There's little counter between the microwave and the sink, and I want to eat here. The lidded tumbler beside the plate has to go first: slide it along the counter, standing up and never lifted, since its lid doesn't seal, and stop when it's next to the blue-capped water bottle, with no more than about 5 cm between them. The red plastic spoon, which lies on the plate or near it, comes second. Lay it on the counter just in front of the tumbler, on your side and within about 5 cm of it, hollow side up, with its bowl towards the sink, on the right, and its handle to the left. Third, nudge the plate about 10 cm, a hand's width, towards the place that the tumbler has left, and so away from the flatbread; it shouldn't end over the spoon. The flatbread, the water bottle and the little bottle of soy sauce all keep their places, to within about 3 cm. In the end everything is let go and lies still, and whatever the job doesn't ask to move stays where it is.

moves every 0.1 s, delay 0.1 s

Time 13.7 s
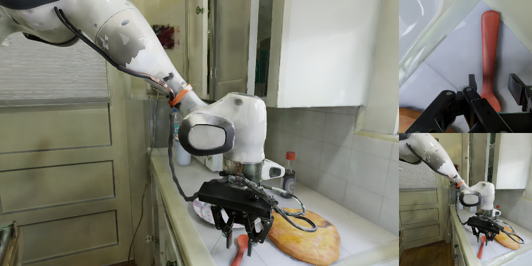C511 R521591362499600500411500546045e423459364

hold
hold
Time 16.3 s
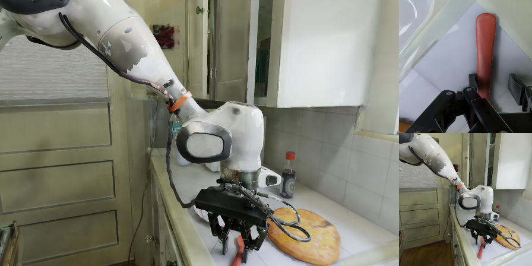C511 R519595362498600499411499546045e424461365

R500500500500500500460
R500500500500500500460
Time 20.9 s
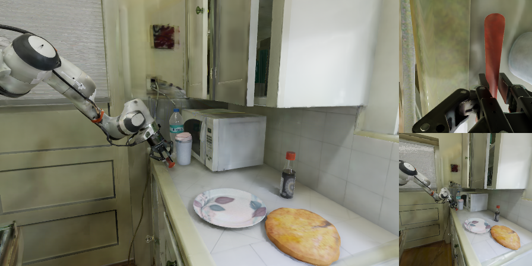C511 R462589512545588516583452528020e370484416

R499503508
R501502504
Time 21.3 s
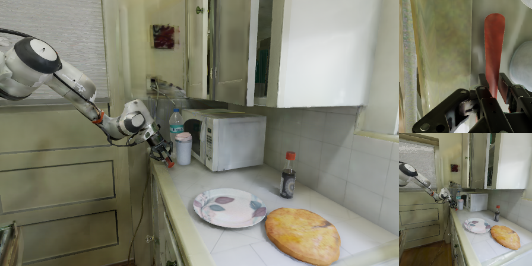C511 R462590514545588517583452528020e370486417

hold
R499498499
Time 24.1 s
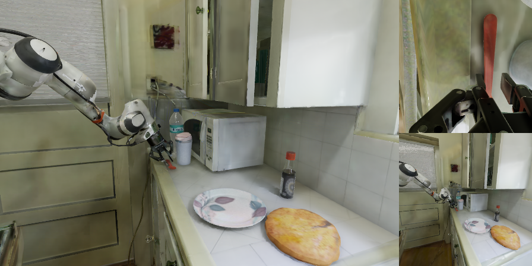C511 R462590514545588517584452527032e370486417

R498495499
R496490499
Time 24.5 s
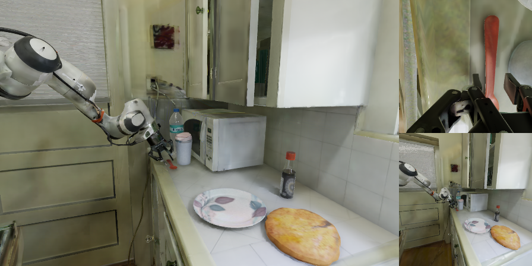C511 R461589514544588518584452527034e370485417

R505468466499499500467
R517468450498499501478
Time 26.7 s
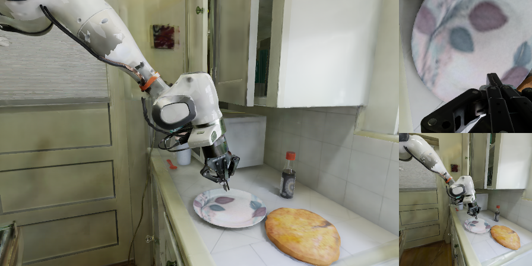C511 R521574402528595511589470533000e406452374

R553527444
R548532454
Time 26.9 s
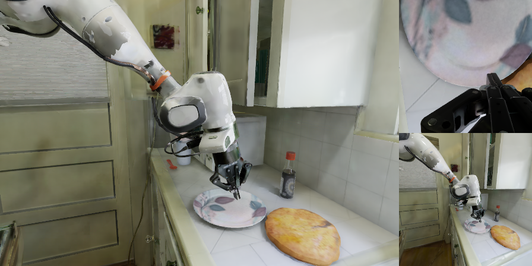C511 R527575392526596511590472533000e411453372

R537536472
R528538484
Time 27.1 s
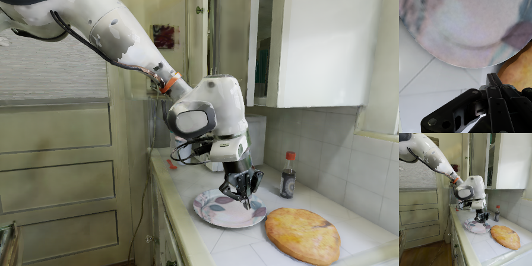C511 R532578385525596511590472534000e416456371

R521533494
R519527497
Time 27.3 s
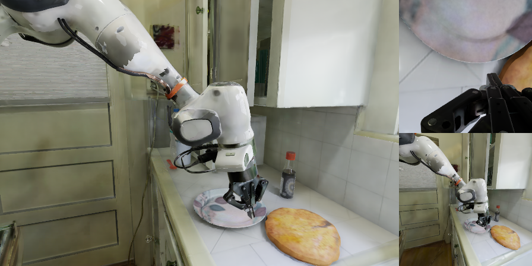C511 R534583383524596511590474534000e419459371

R519518497
R519511495499502498500
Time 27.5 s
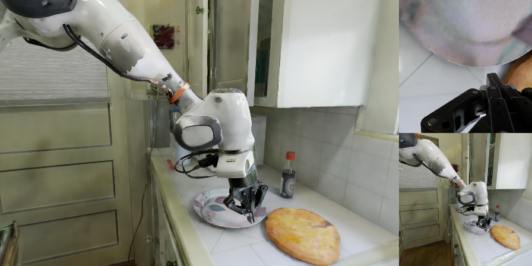C511 R534586383523597511590474535000e420460372

R518508493499502497500
R517507493499502497500
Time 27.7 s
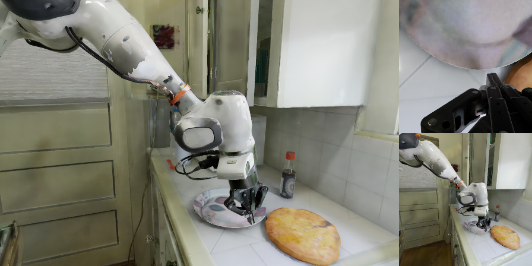C511 R534587384523597511590474535000e421461372

R516507492499502498500
R516507492
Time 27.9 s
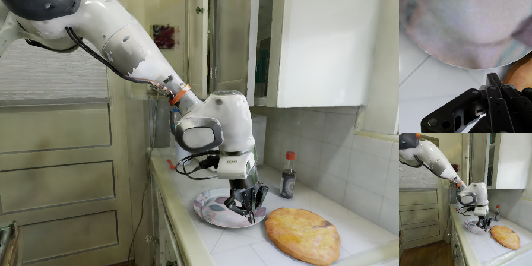C511 R534586384524597511590474535000e421461372

R515507493
R511506495
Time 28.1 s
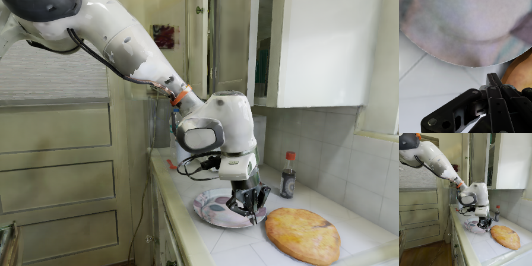C511 R536587383524596511590474534000e422462372

R507504498
R503501500
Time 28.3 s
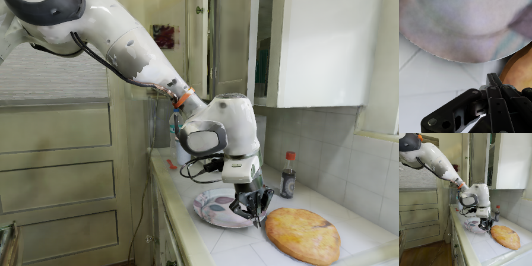C511 R538588382525596510590473533000e423464373

hold
R498497500
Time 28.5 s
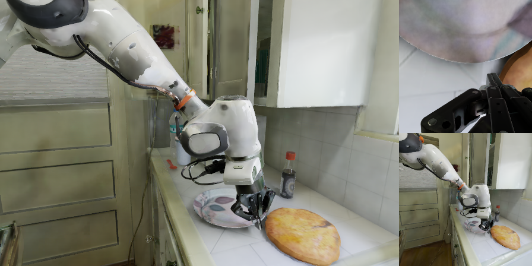C511 R539589382525596510590473533000e424465373

R497497500
R497498499
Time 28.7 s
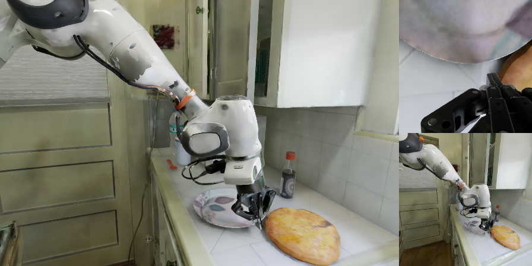C511 R539589382525596510590473533000e424465373

R497498499
R497498500
R496498500
R496498501
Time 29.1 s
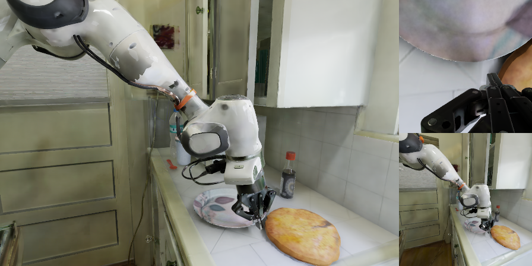C511 R539589382526596509590473533000e424465373

R496498501
R496498501
R496499500
R496499500
R497499499
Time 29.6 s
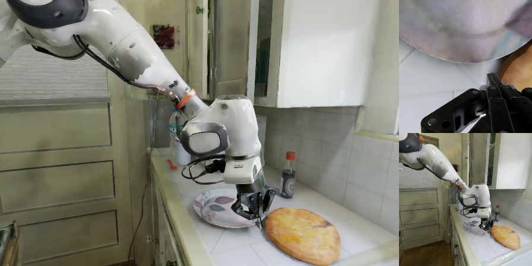C511 R539589382526596510590473534000e424464373

R498499499
hold
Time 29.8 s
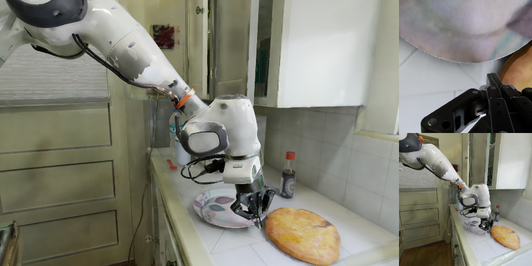C511 R538588382525596510590473533000e423464373

hold
hold
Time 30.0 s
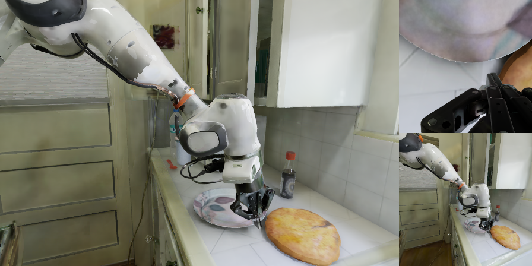C511 R538588382525596510590473533000e423464373

hold
R501509501
R502516501500502500500
R502519501
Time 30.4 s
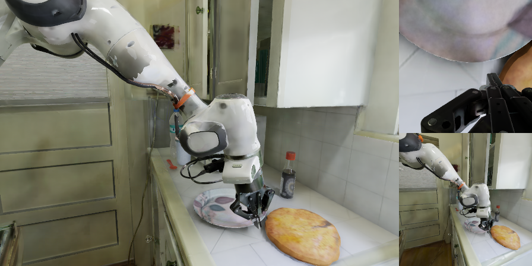C511 R538588382525596510590473533000e423464373

R504521502
R505518504
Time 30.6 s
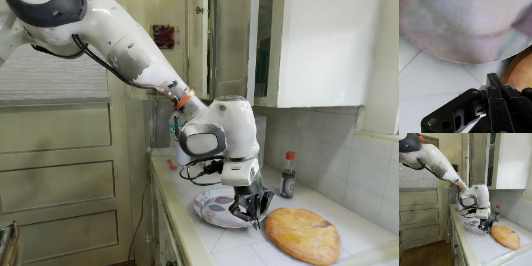C511 R537590382524596510591474532000e424464373

R505514505
R505510514500499498500
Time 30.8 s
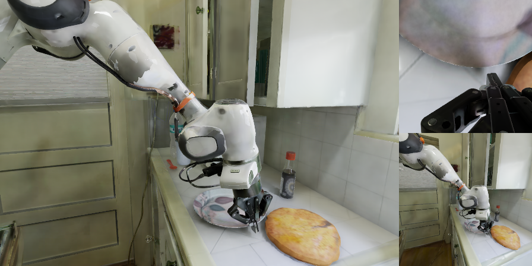C511 R536592382524597510591474532000e424465374

R503506523500497498500
R498504532500498498500
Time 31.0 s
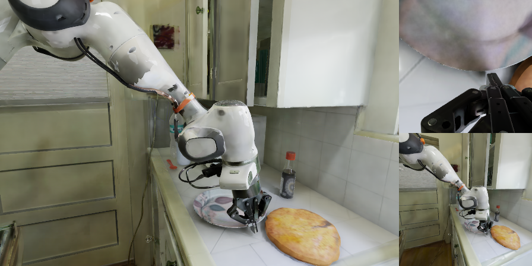C511 R536592383524597510591474533000e424465374

R494503537
R490503540
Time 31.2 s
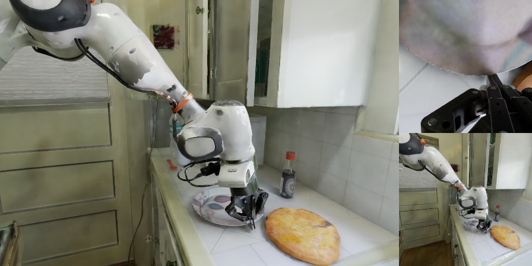C511 R535592388524597511590474535000e423465375

R487503541
R486504538
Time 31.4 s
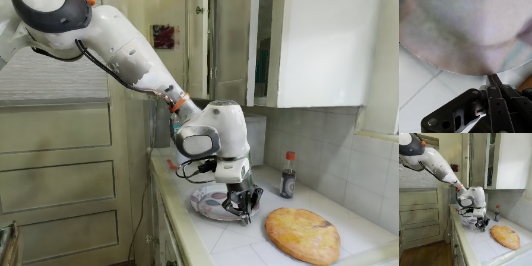C511 R533592394524596511590474536000e422465377

R485503535
R489502526
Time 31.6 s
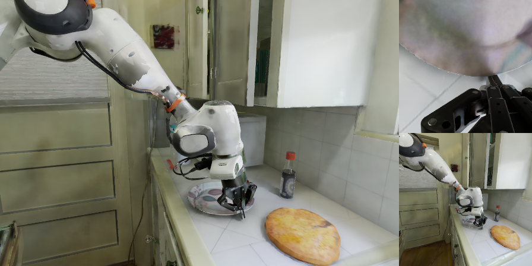C511 R530593401524596512590473535000e420465380

R492501519
R496501511
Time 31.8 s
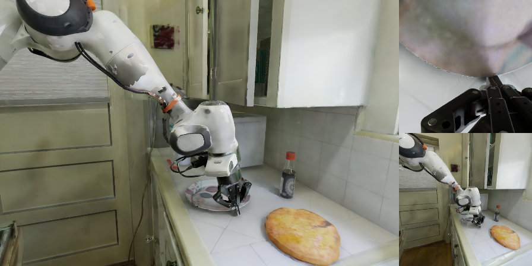C511 R528593406524596512590473535000e419465382

R498500506
R502495499
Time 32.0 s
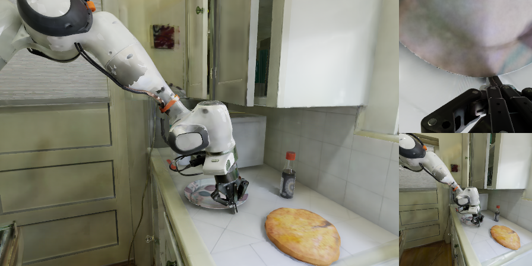C511 R527593408524596512590473535000e418465383

R505490494
R504478487
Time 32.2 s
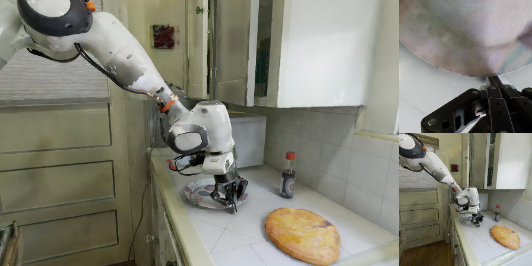C511 R527593408524596512590473535000e417465383

R501468482
R485459478499501500540
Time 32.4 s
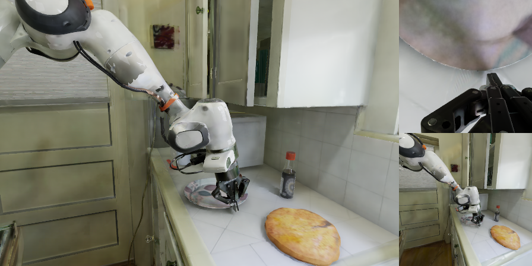C511 R528590406526596511589472535000e417464382

R469454477499501501540
R452452477500501501540
